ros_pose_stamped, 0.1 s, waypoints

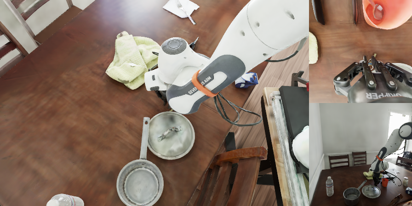R 516 -173 34, -1 1 -100, -85 53 1, 21. Camera 539 233 825, 4 -46 -89, -100 -8 0
pose: {position: {x: 0.5161, y: -0.1730, z: 0.0344}, orientation: {x: 0.484, y: -0.875, z: -0.005, w: 0.002}}
gripper: {position: 0.0206}

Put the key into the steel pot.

pose: {position: {x: 0.4938, y: -0.1653, z: 0.0375}, orientation: {x: 0.465, y: -0.885, z: -0.002, w: 0.000}}
gripper: {position: 0.0211}
